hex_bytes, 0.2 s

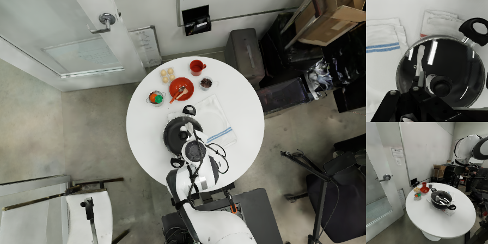R 31 984 19, -1 100 0, -94 -1 -34, 75. Camera 1287, -1 99 17, 100 1 0

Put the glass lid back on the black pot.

done
